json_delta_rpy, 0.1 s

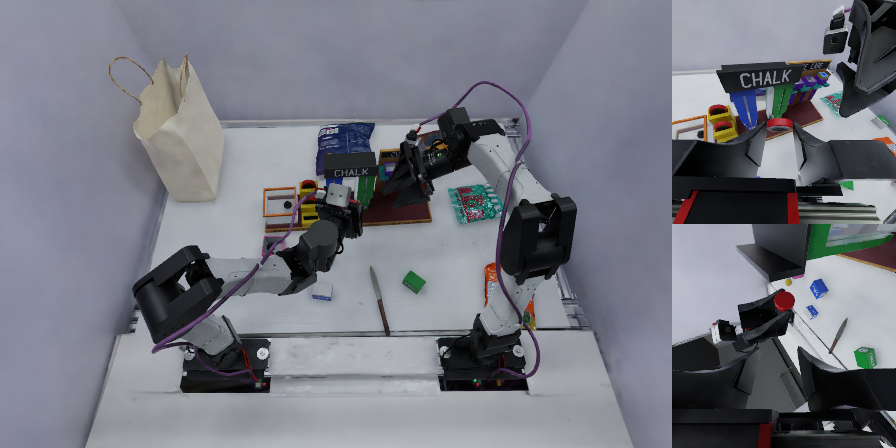R 304 -88 249, -9 88 -47, 2 -47 -88, 59. L 309 3 198, 93 -37 -8, -35 -92 18, 39. Camera -171 40 954, 49 0 -87, -1 -100 0

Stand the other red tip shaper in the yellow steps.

{"right": {"rotation": {"roll": 0.0, "pitch": -0.1, "yaw": -0.1}}, "left": {"position": {"x": 3.7, "y": 7.8, "z": -5.2}, "rotation": {"roll": 1.3, "pitch": 0.4, "yaw": 1.8}, "grip": 0.33}}
